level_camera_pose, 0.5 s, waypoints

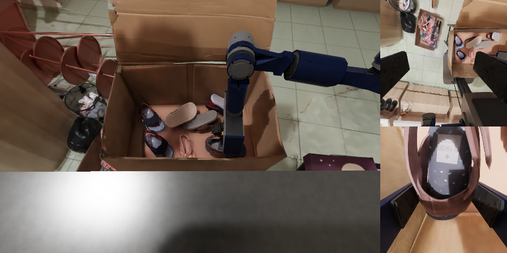R 125 558 213, 9 98 -15, 11 14 98, 65. L -301 114 379, 4 100 -4, 100 -4 1, 86. Base. Head 0 63. Camera 628, 0 89 45, 100 0 0
R531640303509598485511514598065 L425529345504600496600496501086 B500500500 E500500

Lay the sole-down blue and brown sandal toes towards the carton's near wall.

R533639303509599487527510596025 L425529345504600496600497501086 E500499
